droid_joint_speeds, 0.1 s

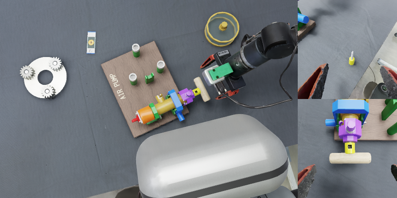R joints 26 125 -49 -3 -57 -27, 321 -153 145, -7 53 -85, 99 17 2, 87. L joints 49 143 -34 126 58 -38, 96 -5 58, 47 -73 -50, -84 -55 1, 61. Camera 166 75 1037, 17 -5 -98, -26 -96 0

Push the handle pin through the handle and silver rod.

[0.00, 0.00, 0.00, 0.00, 0.00, 0.00, 0.04, -0.06, 0.04, -0.04, -0.01, 0.00, -0.03, 0.32]
